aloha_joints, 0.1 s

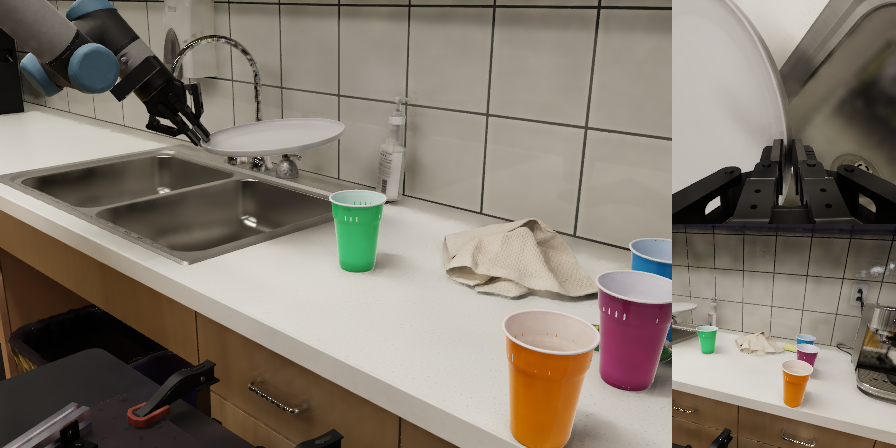R joints -187 -90 135 -167 -113 122, 485 -21 179, 44 -45 -77, -54 56 -63, 7. Camera -258 -1106 429, 68 67 -31, 70 -71 0
[-3.259, -1.568, 2.355, -2.922, -1.978, 2.132, 0.08]

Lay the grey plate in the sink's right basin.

[-3.060, -1.478, 2.247, -2.822, -2.076, 2.319, 0.00]
